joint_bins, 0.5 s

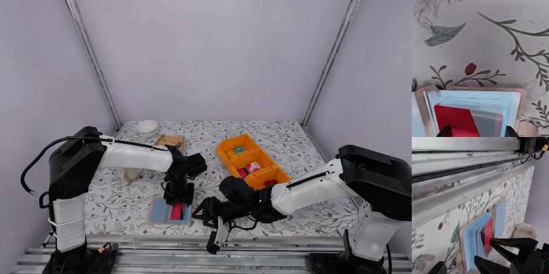R joints 69 104 46 20 -15 -100, 119 38 67, 4 80 -59, 3 59 80, 56. L joints -55 112 74 -53 1 -55, 195 117 29, -1 2 -100, -2 -100 -2, 45. Camera -169 8 666, 77 2 -64, 2 -100 -1

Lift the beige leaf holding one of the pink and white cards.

128 128 128 128 128 128 157 128 128 127 129 128 129 109
